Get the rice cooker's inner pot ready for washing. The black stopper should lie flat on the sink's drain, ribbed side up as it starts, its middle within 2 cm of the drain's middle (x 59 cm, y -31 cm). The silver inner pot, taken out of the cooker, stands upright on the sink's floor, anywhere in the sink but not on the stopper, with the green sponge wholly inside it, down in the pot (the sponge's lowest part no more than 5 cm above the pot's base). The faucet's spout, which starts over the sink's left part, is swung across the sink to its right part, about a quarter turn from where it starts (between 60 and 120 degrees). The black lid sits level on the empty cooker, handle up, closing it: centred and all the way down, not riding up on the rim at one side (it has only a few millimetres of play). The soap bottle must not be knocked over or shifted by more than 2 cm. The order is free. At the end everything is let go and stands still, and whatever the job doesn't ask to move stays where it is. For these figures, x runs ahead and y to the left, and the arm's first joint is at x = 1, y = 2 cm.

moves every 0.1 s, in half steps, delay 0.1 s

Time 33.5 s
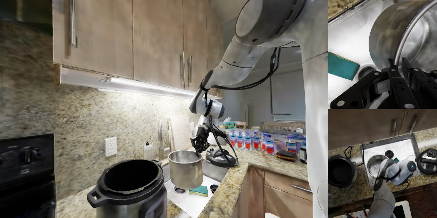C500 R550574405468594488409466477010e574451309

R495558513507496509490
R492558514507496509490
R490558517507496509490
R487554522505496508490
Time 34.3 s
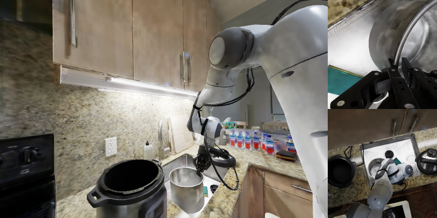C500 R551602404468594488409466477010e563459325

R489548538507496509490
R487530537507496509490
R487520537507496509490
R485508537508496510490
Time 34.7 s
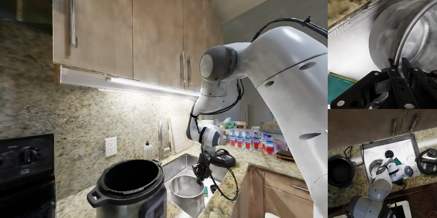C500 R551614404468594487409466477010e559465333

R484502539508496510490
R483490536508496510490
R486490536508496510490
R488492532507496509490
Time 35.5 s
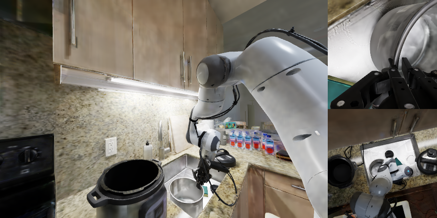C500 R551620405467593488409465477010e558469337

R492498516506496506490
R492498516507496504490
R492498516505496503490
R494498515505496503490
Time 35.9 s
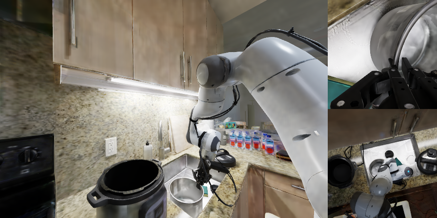C500 R551620405466593489410464477010e558469338

R494498515505496503490
R494498515505496503490
R494498515505496503490
R494498515505494503490
R494498515505494503490
R494498515505494503490
R494498515505494503490
R494498515505494503490
R494498515505496503490
R494498515505496503490
R494498515505494503529
R494498515505494503529
R494498515505496503528
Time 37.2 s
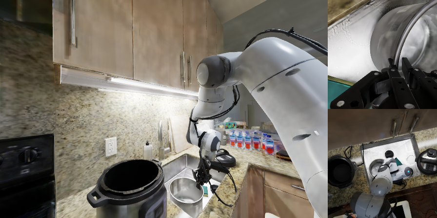C500 R551620404466593488410464477015e558469338

R491492518505496503520
R492484521504496505513
R493482519504498505505
R495486513
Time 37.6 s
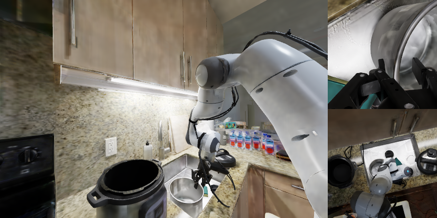C500 R550621406466593489410465475040e557470339

R496490502
R495492497
R494494494
R494494494
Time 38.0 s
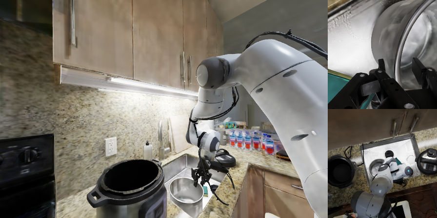C500 R550620407466593490410464474040e558470339

R496494495
R498494496
R507476500
R518458501
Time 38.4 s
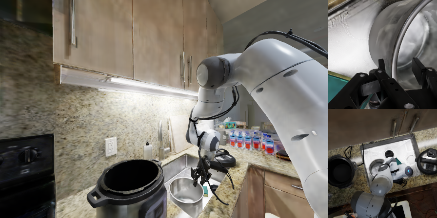C500 R549620407464593490411463474040e558469338

R532442512501506498516
R547434519500512496516
R558440528501524491513
R564448533502534489506
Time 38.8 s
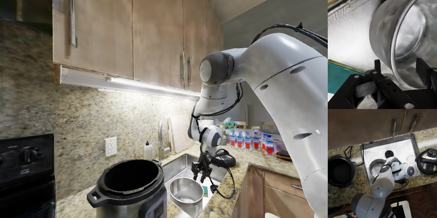C500 R552612411463593494410463476053e561466336

R568458538501540487500
R571464545503542483500
R572468550502544480500
R570470554502544480500
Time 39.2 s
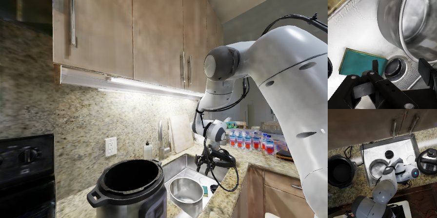C500 R561605418465594502407465493056e564463333

R570470558502544480500
R570470563502546480500
R570468563501546479500
R569468564501546479500
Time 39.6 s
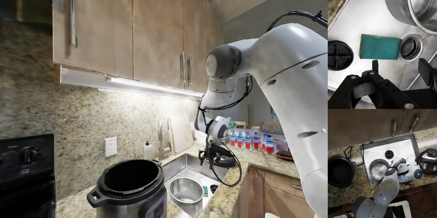C500 R570600426471595510406470514056e565463332

R568468566502546478500
R568470569502546478500
R568474569500546477500
R570476570498546476500
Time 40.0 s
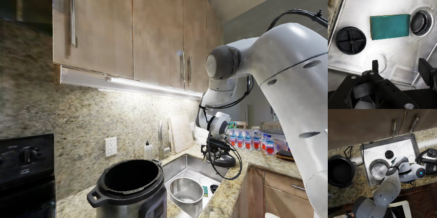C500 R579593434479596517410475534056e565463332

R573480574498546476500
R573480576498546476500
R572480578497546475500
R572478578495546476500
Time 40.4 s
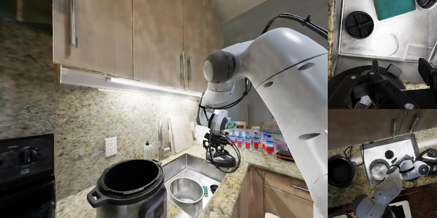C500 R589588442489598519418480554056e563464334

R570478577493546477500
R567476575493544477500
R569476576492544479500
R567474575490546478500
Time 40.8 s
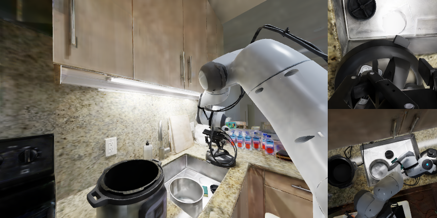C500 R598583452500598519432486572056e560469339

R564476573490544478500
R558478570490540478500
R551484563491532480500
R544488554492528481500
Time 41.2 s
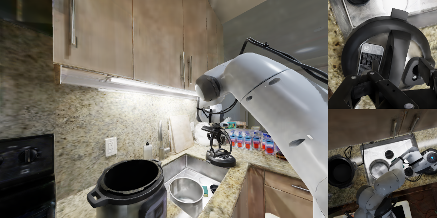C500 R606578459508599515447491585056e558475345

R538490546493524484500
R533492538493520484500
R526492534493516484500
R524494530495514485500
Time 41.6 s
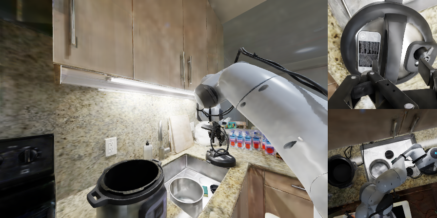C500 R611576464512599512457495590056e559480349

R517494526495510485500
R515496525494510487500
R516494524494510487500
R518494525496510488500
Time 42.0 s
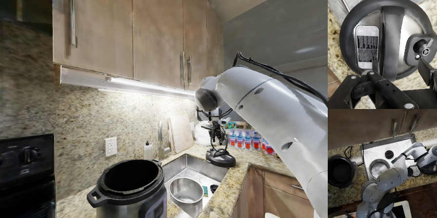C500 R613576466514599510462496592056e559483351

R515496521496508488500
R510498518496504488500
R505500515496504488500
R503500514497502489500
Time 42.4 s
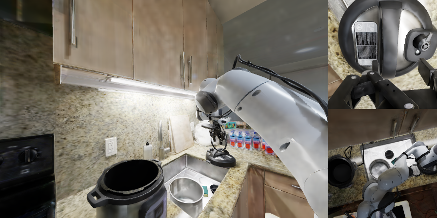C500 R615575468514599509464497593056e560485353

R503500511497502489500
R504500509497502489500
R502500508497502489500
R500500507498500492500
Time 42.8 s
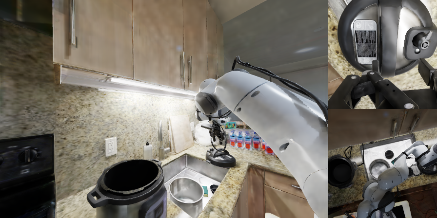C500 R615575469517598508465499594056e560486354

hold
hold
hold
R500498496
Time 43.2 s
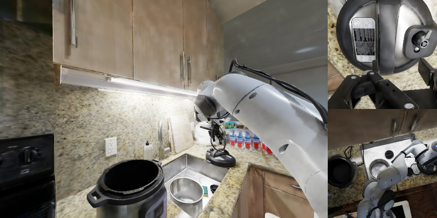C500 R615575470520598507465501594056e559488354

R500498496
hold
R498500496
R497500498
R497500498
R497500498
R503520495
R511538493
R515556495
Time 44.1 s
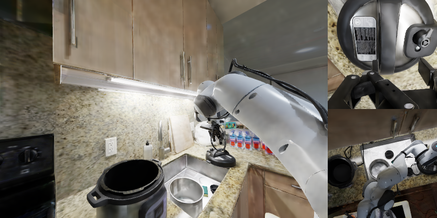C500 R616576469520598507465501594056e559488355

R518564501
R518560509505496503500
R517554515506496501500
R513544517508496502500
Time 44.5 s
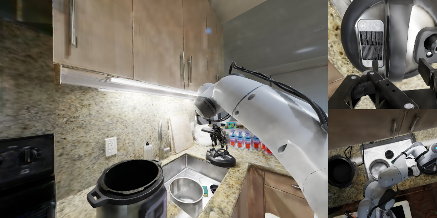C500 R618583467520598504466503594056e559489356

R508538519508496502500
R505532519507496504500
R505526519507496504500
R505526519507496504500
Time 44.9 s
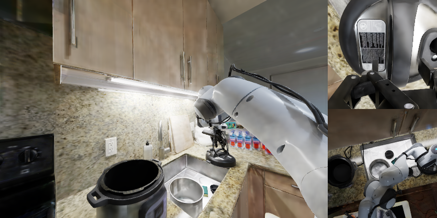C500 R619587467520598504466504594056e560491357

R507526520508496502500
R506524522508496502500
R506524522508496502500
R506522522508496502500
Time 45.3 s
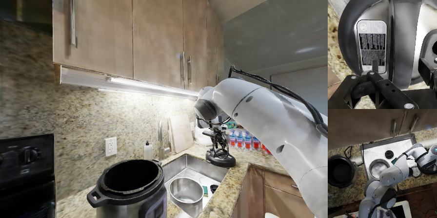C500 R619589466520598504466504594056e560492357

R506518522508496502500
R506514522508496502500
R504512521508496502500
R504512521508496502500
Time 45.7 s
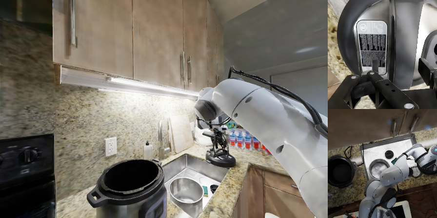C500 R619590467520598504466503594056e560493358

R503510518505498503500
R503508511
R502504508
R500500507
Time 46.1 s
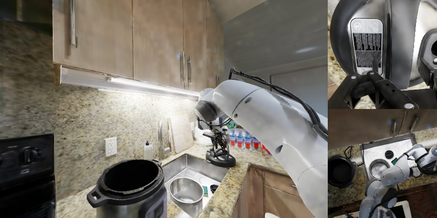C500 R620592468519598507465501594056e561493358

R498498503
hold
hold
hold
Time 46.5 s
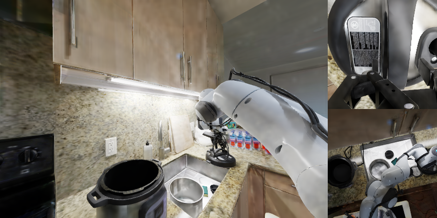C500 R620592469519598507464500593056e561494359

hold
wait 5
R499500497500500500460
R499500497500500500460
R499500497500500500460
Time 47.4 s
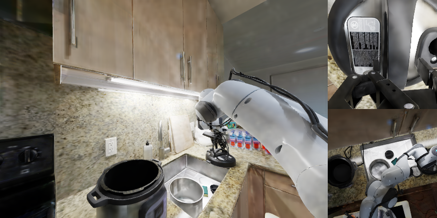C500 R620592470519598507464500593049e561494359

R499500497500500500460
R499500497500500500463
R499500497500500500470
R499500497500500500470
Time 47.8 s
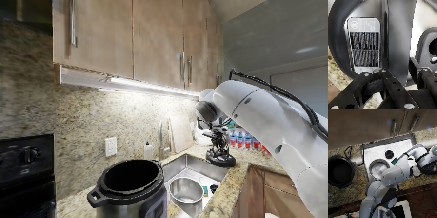C500 R620592470519598507464500593030e561494358

R499500497500500500470
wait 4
R498476496
R497454493
R486432485500490500490
R476410474500478500490
R463400464500464500490
R455398454502454501490
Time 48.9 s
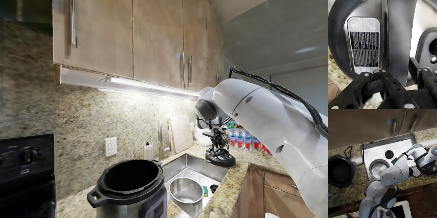C500 R618589468519598507460501592030e560491357

R450404447502448501490
R451412442504444500490
R450418440504444500490
R450420440506442501490
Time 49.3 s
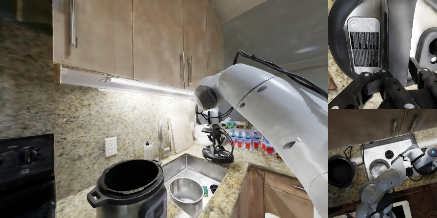C500 R610580462516598510439502579030e558480348

R449420441506442501490
R448420443506442501490
R447418445506442501490
R446418447508442502490
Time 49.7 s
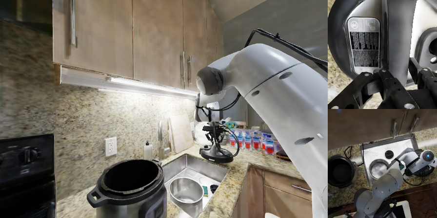C500 R602575453512598513420502560030e559469338

R446418449508442502490
R446418449510442503490
R445418451510442503490
R445420451510442503490
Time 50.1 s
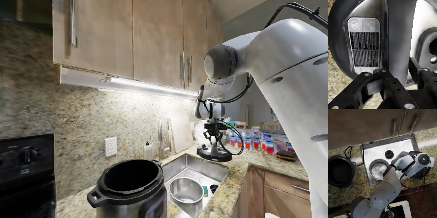C500 R594569445508599515407502536030e563460327

R444420453510442503490
R446418454510442503490
R447420457510446503490
R450420459510448503490
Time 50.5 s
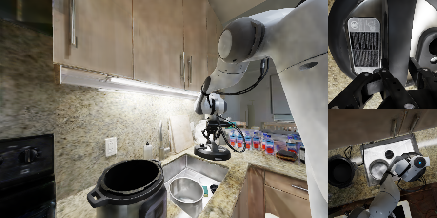C500 R586563437502599516400501509030e570454317

R448420455509458505490
R446418449507466504490
R444416446505474503490
R442414442505478503490
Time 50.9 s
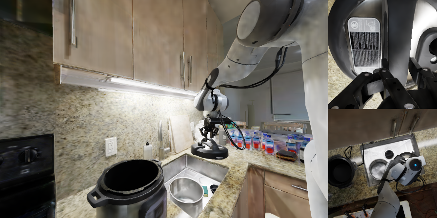C500 R578557430498598518401500488030e577451307

R442412442507482504490
R442412442507486504490
R444412441505488503490
R444414441505488503490
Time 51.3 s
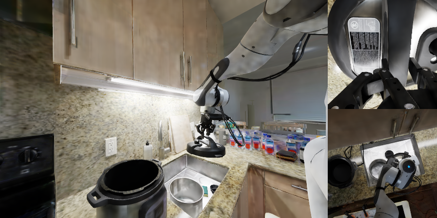C500 R568550422495598517403499477030e585449297

R446414442506488501490
R449416444506488501490
R449416444507488500490
R449418444507490500490
